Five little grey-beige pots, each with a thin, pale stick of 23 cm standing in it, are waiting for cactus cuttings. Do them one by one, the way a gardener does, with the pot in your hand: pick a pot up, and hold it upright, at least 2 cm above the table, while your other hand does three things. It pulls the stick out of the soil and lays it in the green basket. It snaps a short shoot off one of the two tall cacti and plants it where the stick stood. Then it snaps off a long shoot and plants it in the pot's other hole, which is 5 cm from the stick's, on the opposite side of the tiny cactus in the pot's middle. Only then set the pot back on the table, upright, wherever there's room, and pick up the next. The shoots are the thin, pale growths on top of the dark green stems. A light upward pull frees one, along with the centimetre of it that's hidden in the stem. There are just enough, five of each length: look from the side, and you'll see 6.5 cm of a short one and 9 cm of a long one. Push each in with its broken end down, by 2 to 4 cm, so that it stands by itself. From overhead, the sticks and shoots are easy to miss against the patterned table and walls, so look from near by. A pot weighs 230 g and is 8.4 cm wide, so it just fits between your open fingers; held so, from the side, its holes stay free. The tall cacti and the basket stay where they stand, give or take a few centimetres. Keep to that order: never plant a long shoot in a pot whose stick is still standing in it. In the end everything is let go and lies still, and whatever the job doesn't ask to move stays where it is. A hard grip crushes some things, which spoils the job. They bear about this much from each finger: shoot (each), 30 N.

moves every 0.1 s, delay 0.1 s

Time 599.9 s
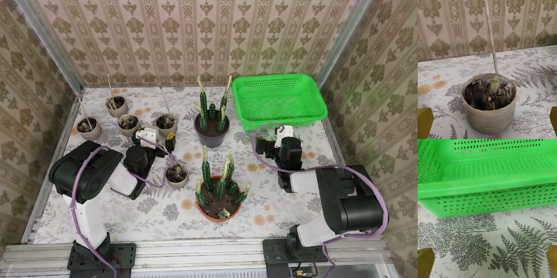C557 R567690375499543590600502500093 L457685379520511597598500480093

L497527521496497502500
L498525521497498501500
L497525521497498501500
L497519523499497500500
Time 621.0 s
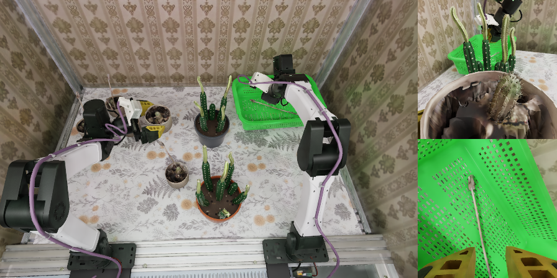C557 R563675417499580560546447571025 L464653370591510540540501408083

R469473476513504518500
R469467477515504519500
R470469478514503518500
R469470477513503519505
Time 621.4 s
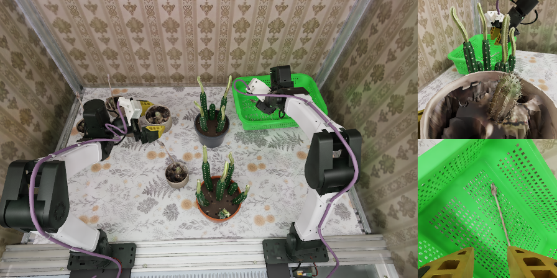C557 R556672405491576564558452566026 L464653370591510540540501408083

R469472476511503521505
R471476476510502520500
R470475475509502520500
R469474473509502521500
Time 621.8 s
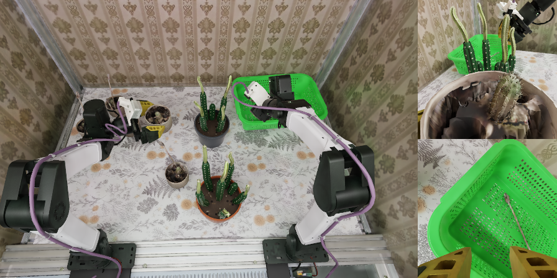C557 R549667395482571568568459560030 L464653370591510540540501408083

R471476476508501520500
R471476474507501521505
R471476473507501522505
R473479474506501520500
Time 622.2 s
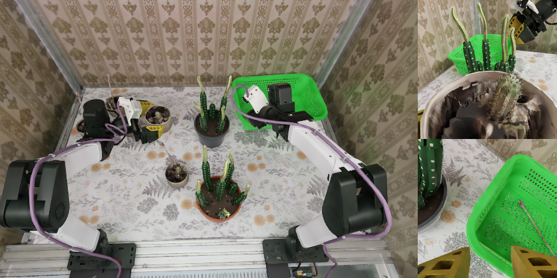C557 R542663386473565571576470557033 L464653370591510540540501408083

R472478473505500521500
R474478475504500520500
R475480476504500519500
R481484483504499515500
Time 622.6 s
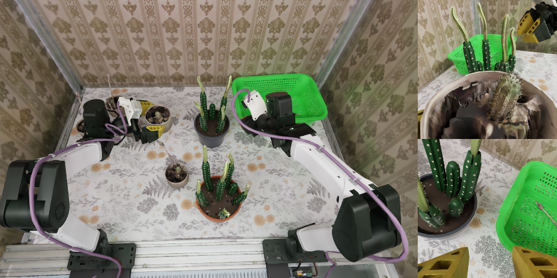C557 R536659377465560572581482555035 L464653370591510540540501408083

R483486487504499513505
R485487488503499512505
R484488487503498511500
R486486488504498510500
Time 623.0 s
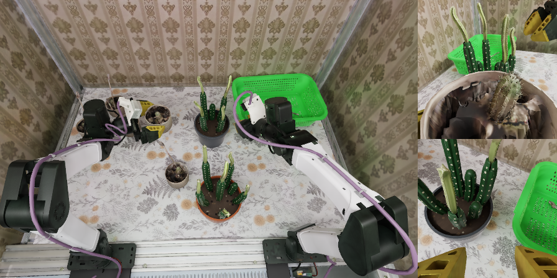C557 R532657371459557571584493554039 L464653370591510540540501408083

R488487490504498509500
R489489492504498508500
R489490492504498508500
R489490492504498507500
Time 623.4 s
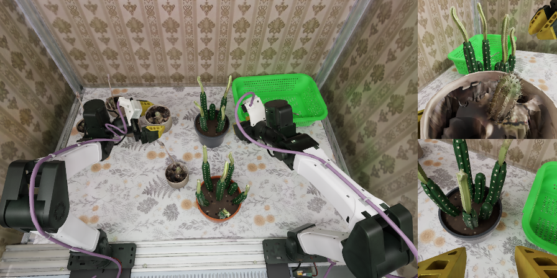C557 R530655368456555571584498554039 L464653370591510540540501408083

R489489492505497507500
R490489495505497506500
R492491497505498505500
R493492498505498504500
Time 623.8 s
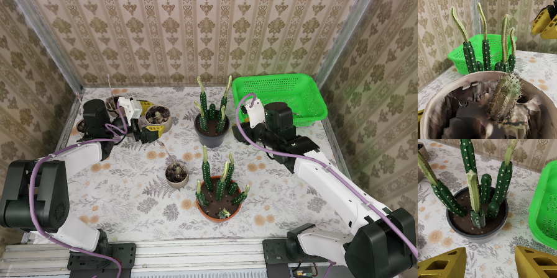C557 R529654366454554571584502553039 L464653370591510540540501408083

R494492498505497503500
R495492499505497503500
R495491499506497503500
R496492500505498502500
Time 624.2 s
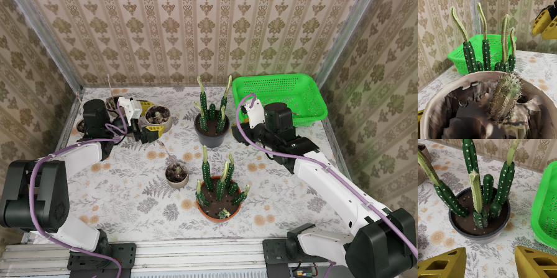C557 R528654366453553571584504554039 L464653370591510540540501408083

R497493500504499501500
R497496501
R498499500
hold
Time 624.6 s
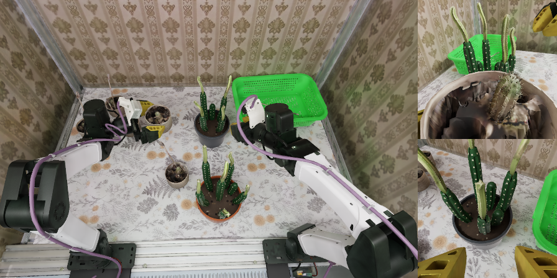C557 R527652366451549572583503555039 L464653370591510540540501408083

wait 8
R495499510500501501500
R487498520500502502500
R481497527500501503500
R479494531500502503500
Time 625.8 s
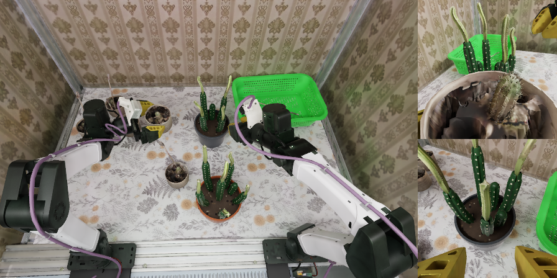C557 R525653366450549571583503556039 L464653370591510540540501408083

R484488528502502504500
R487485526503503503500
R489487524503502503500
R490490523502502502500
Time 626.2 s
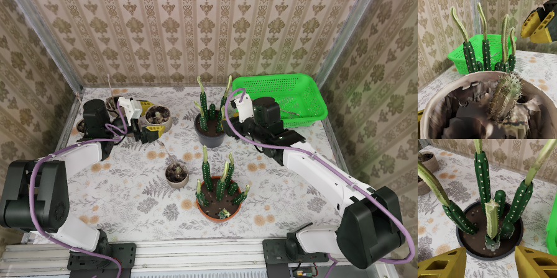C557 R520654372449550570582505557039 L464653370591510540540501408083

R493492519502502502500
R493492517502502502500
R493492516
R492492518501502501500
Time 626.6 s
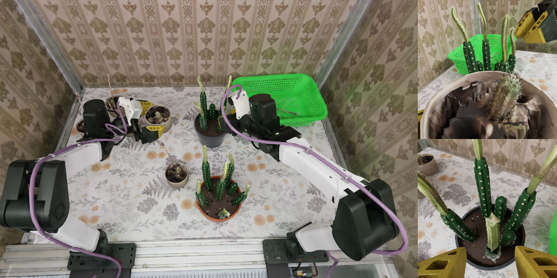C557 R517654375448550570582505557039 L464653370591510540540501408083

R492493518
R493494518
R495496514500502501495
R497496512500502501495
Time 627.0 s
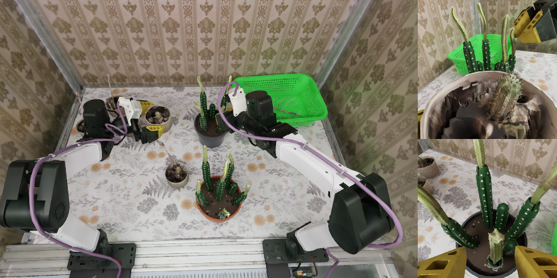C557 R515654377448550569582505558038 L464653370591510540540501408083

R498495511501502501490
R498495511501502501490
R498495510501502501490
R498495510501502501490
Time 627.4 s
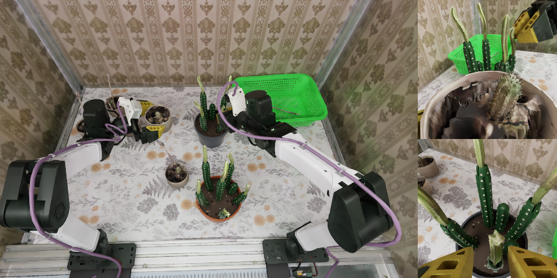C557 R515654377448550569582505558026 L464653370591510540540501408083

R499495509501502501490
R499497506500502501490
R500498504500501501492
R500499502500501501495
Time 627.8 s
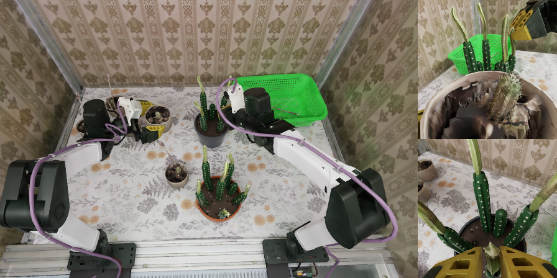C557 R515653379449549570583505556012 L464653370591510540540501408083

hold
hold
hold
hold
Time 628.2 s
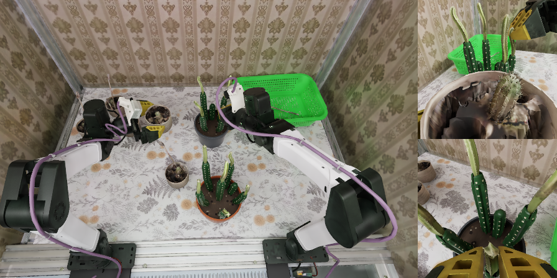C557 R515653380449549571583506555010 L464653370591510540540501408083

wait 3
R499495500
R500491500
R500484500
R500478499
R500473499
R502476496
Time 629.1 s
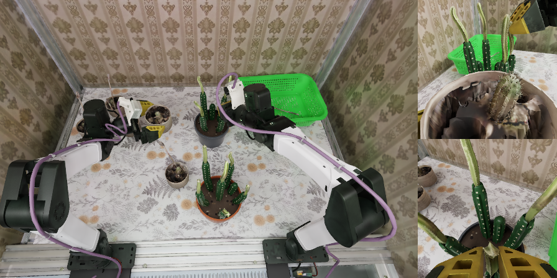C557 R514650381449548571583506555010 L464653370591510540540501408083

R498480488496498497500
R495482482493496495500
R483486474493493495500
R475493468493490494500
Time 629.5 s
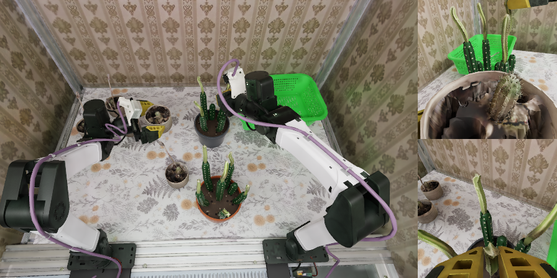C557 R512637382447543573583505556010 L464653370591510540540501408083

R471504463491489493500
R470506466492489493500
R469502472495490494500
R468503476496491495500
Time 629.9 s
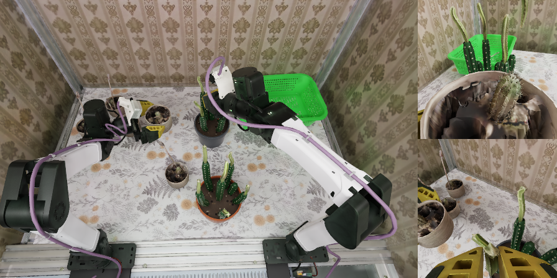C557 R500630373439544565575506566010 L464653370591510540540501408083

R466506483497492494500
R465507489498493494500
R465505494499494494500
R467505497500495494500
